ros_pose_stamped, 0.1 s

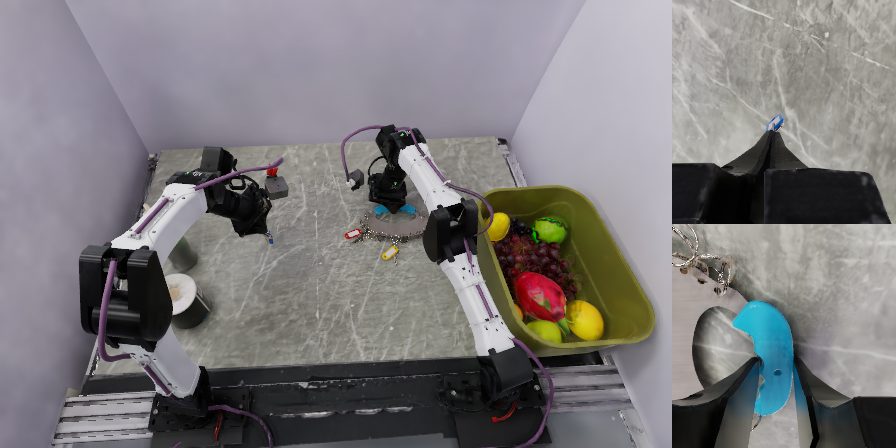R 506 -163 15, 0 22 -98, 100 -4 -1, 28. L 369 174 139, 23 -59 -77, -93 -37 1, 2. Camera -141 19 881, 57 -2 -82, -6 -100 -2
right_pose: {position: {x: 0.5062, y: -0.1625, z: 0.0153}, orientation: {x: -0.718, y: -0.687, z: -0.078, w: 0.079}}
right_gripper: {position: 0.0278}
left_pose: {position: {x: 0.3688, y: 0.1741, z: 0.1390}, orientation: {x: 0.781, y: -0.526, z: 0.276, w: 0.195}}
left_gripper: {position: 0.0019}

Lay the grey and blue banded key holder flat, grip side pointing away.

right_pose: {position: {x: 0.4987, y: -0.1459, z: 0.0143}, orientation: {x: -0.718, y: -0.685, z: -0.073, w: 0.096}}
right_gripper: {position: 0.0000}
left_pose: {position: {x: 0.3689, y: 0.1741, z: 0.1390}, orientation: {x: 0.781, y: -0.525, z: 0.276, w: 0.194}}
left_gripper: {position: 0.0000}
